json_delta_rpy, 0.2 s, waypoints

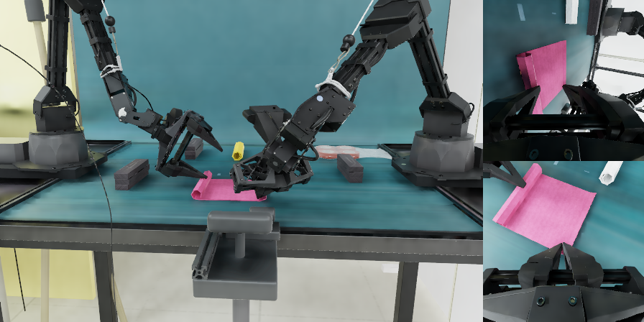R -177 -44 15, 65 31 -69, 44 -90 0, 0. L -95 68 59, 0 -87 -49, 0 -49 87, 67. Camera -936 -62 265, 97 7 -23, 7 -100 0

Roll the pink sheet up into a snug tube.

{"right": {"position": {"x": 1.1, "y": -1.7, "z": -7.9}, "rotation": {"roll": -0.8, "pitch": 0.1, "yaw": -0.5}}, "left": {"position": {"x": 0.8, "y": -9.5, "z": -3.6}, "rotation": {"roll": 0.8, "pitch": -0.3, "yaw": 0.1}, "grip": 1.00}}
